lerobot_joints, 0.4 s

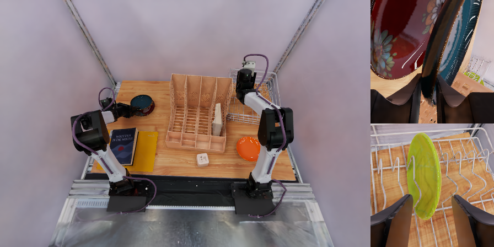R joints 6 116 87 8 30 -1, 577 -330 186, 86 -41 -31, -36 -91 21, 42. L joints 19 111 59 8 33 -66, 460 337 73, 74 -32 -59, 57 -17 81, 11. Camera -108 12 855, 51 2 -86, 2 -100 -1
{"right_j1.pos": 5.9, "right_j2.pos": 115.7, "right_j3.pos": 86.7, "right_j4.pos": 8.0, "right_j5.pos": 29.7, "right_j6.pos": -1.4, "right_grip.pos": 50, "left_j1.pos": 19.1, "left_j2.pos": 110.8, "left_j3.pos": 59.4, "left_j4.pos": 7.7, "left_j5.pos": 33.5, "left_j6.pos": -66.0, "left_grip.pos": 13}

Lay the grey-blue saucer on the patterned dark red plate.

{"right_j1.pos": 6.3, "right_j2.pos": 116.0, "right_j3.pos": 85.1, "right_j4.pos": 10.8, "right_j5.pos": 33.1, "right_j6.pos": -2.8, "right_grip.pos": 50, "left_j1.pos": 19.1, "left_j2.pos": 113.1, "left_j3.pos": 57.8, "left_j4.pos": 13.0, "left_j5.pos": 30.6, "left_j6.pos": -65.4, "left_grip.pos": 0}
